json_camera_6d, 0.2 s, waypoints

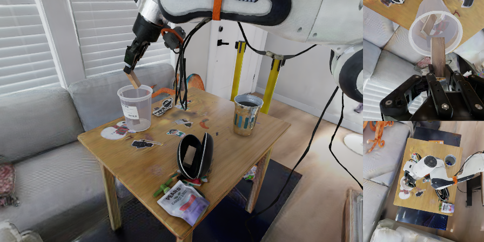R -165 -168 668, -50 66 56, -20 54 -82, 25. Camera 436, 1 -85 -53
{"arm": {"position": [-0.165, -0.168, 0.668], "rotation": [0.845, 0.516, 0.140, -0.195, 0.541, -0.818], "gripper": 0.025}}

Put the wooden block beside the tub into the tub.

{"arm": {"position": [-0.161, -0.140, 0.689], "rotation": [0.824, 0.566, -0.025, -0.364, 0.495, -0.789], "gripper": 0.012}}
